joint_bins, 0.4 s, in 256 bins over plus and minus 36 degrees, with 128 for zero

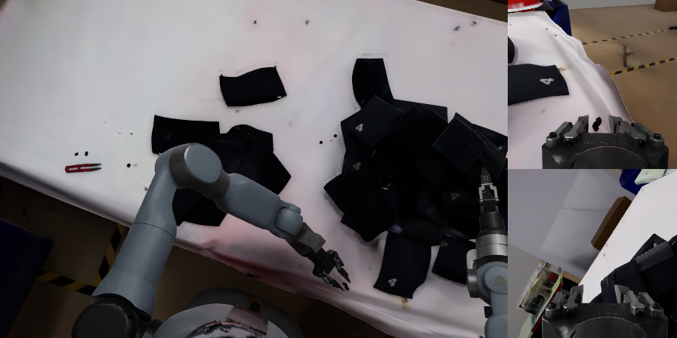R joints -53 16 15 100 133 0 14, 634 -434 302, 95 11 -30, -20 -54 -82, 45. L joints 161 83 -76 -81 -68 -15 19, 288 -234 22, -28 -79 -55, -94 33 0, 29. Camera 131 -2 1228, 31 12 -94, 37 -93 0

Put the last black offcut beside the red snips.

128 128 128 128 128 128 128 114 133 131 129 135 130 126 129 74
